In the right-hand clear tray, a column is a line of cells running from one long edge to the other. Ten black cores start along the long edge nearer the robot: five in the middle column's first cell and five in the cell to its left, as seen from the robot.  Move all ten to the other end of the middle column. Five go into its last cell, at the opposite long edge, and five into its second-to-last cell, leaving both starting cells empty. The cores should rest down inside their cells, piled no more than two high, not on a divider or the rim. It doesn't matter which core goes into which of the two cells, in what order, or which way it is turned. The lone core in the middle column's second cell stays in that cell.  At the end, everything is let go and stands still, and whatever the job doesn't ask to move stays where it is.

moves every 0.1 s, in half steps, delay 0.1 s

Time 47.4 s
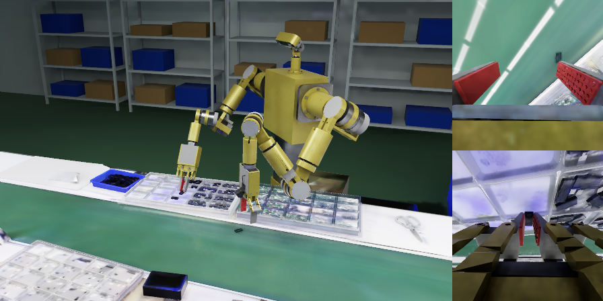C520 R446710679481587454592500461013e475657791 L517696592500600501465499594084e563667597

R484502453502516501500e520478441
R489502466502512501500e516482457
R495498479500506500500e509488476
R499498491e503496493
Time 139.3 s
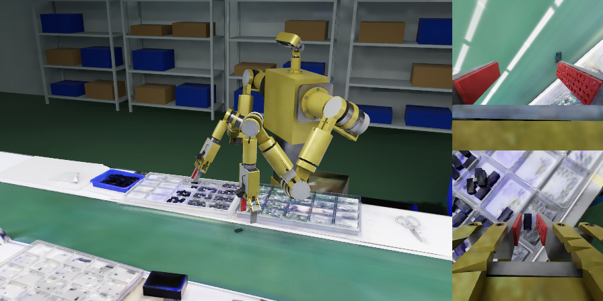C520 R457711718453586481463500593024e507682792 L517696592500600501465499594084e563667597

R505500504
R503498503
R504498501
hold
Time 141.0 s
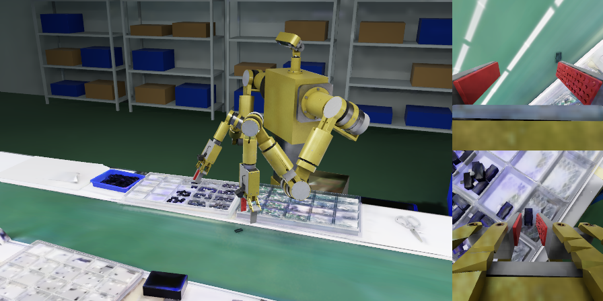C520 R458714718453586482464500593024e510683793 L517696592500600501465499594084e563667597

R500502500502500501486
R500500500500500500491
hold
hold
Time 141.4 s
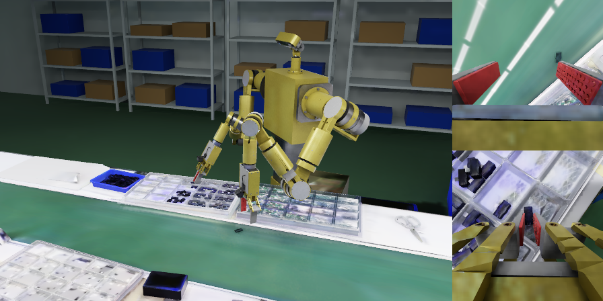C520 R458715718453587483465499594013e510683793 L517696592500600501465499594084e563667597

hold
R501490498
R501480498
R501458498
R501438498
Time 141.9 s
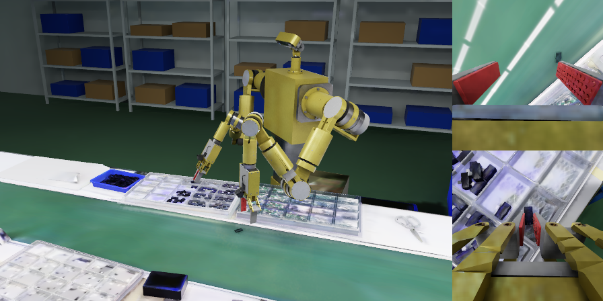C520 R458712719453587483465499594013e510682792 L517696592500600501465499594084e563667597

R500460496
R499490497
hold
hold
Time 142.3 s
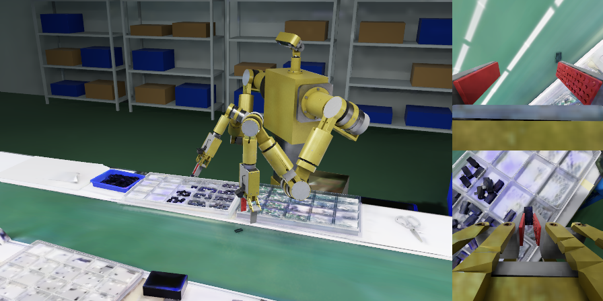C520 R458705718453586482465500594013e507679787 L517696592500600501465499594084e563667597

R495500485500496500500e493496497
R482502446501484503500e472482489
R468506404504470506500e450466481
R458510379504462506500e433448474
R448514377505462504500e421434472
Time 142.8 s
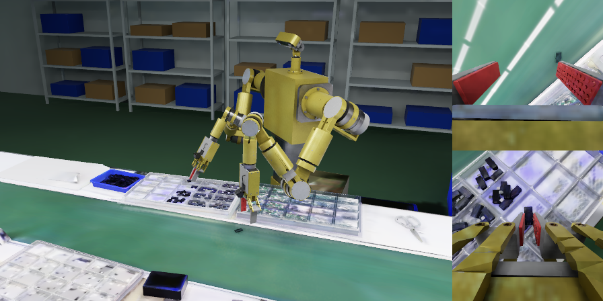C520 R454707703454586477450497586013e500674785 L517696592500600501465499594084e563667597

R442514384504466501500e421422472
R439510402501474498500e429420473
R441502426498482495500e440424477
R452494447496488494500e457438484
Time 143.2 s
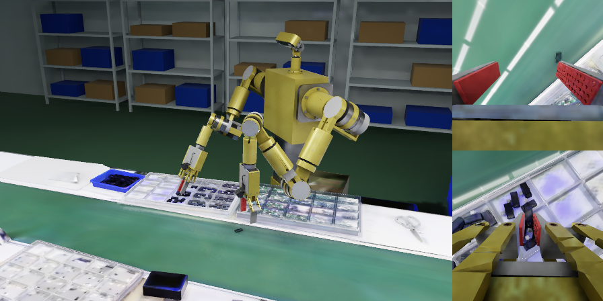C520 R443710679462587467431497572013e486660779 L517696592500600501465499594084e563667597

R463492473e474460490
R484496492e491484495
R496498499
hold
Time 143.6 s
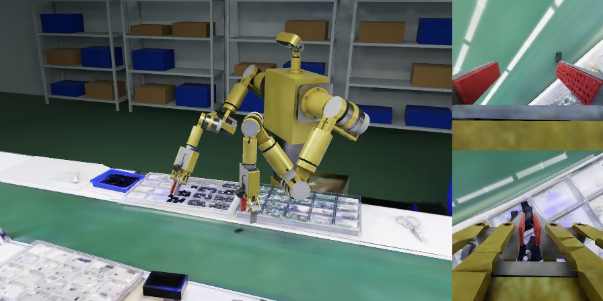C520 R437709674465587465428499570013e480652777 L517696592500600501465499594084e563667597

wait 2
R500506500
R501514498
R499512502
R499510504
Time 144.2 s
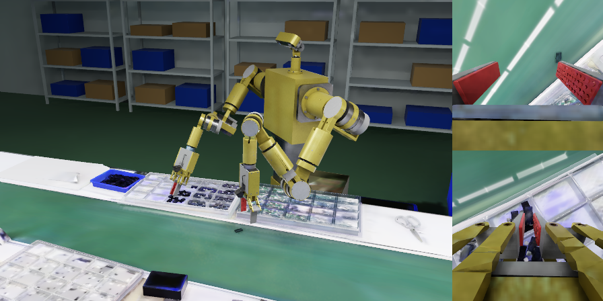C520 R437711674465587465428499569013e481652777 L517696592500600501465499594084e563667597

R499510502e513516499
R500508500e516516498
R503504499499500497508
R500502500498500499508
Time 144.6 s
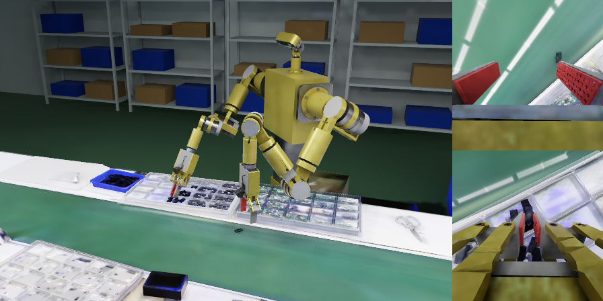C520 R437712674465587465428499569014e482654777 L517696592500600501465499594084e563667597

R499500502500500500506
hold
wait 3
R501490498
R503480499
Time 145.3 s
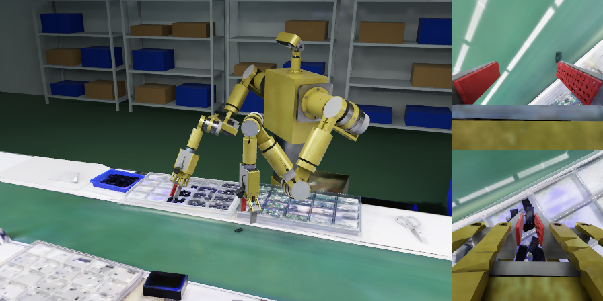C520 R437712674465587464428500569019e482654777 L517696592500600501465499594084e563667597

R501448498500500500540
R501422498500500500540
R508410514499500502540
R516408530499500502521
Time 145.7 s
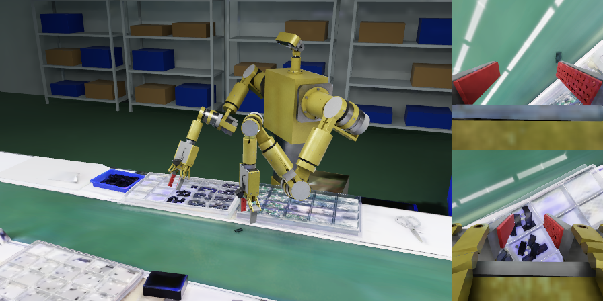C520 R438700675465587465428499569055e481650776 L517696592500600501465499594084e563667597

R510444514497498501510
R501486503
hold
hold
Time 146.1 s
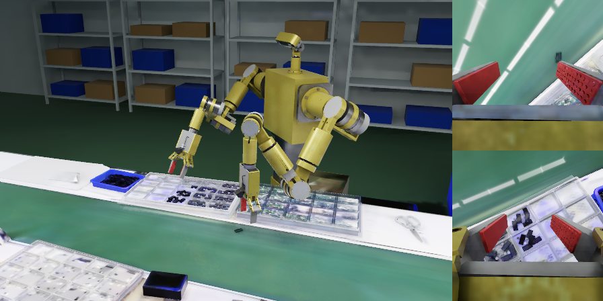C520 R439690678465587464428499569069e479648776 L517696592500600501465499594084e563667597

hold
hold
hold
hold
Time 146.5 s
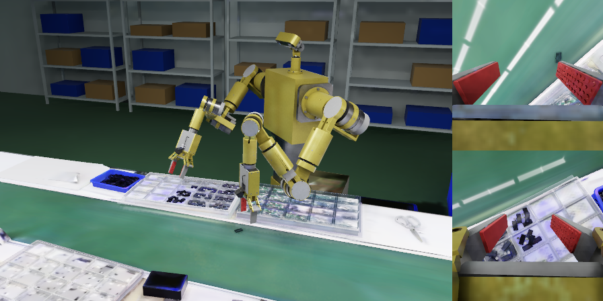C520 R439691678465587464428499569069e479648776 L517696592500600501465499594084e563667597

hold
hold
hold
hold
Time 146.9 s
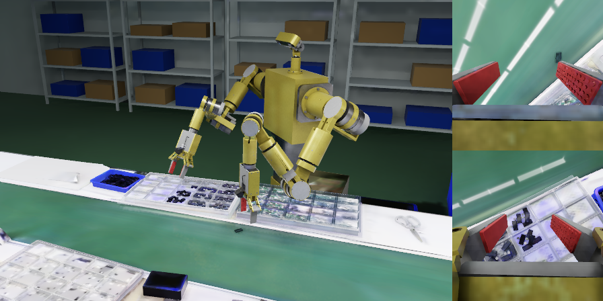C520 R439690678465587464428499569069e479648776 L517696592500600501465499594084e563667597

hold
hold
hold
hold
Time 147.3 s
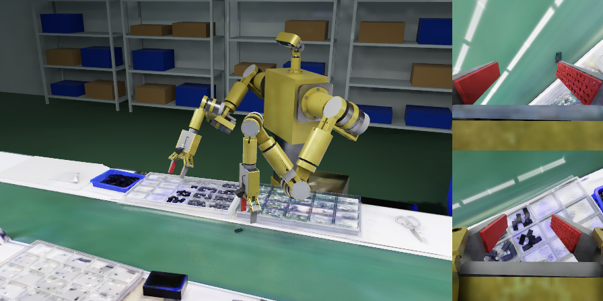C520 R439690678465587464428499569069e479648776 L517696592500600501465499594084e563667597

done
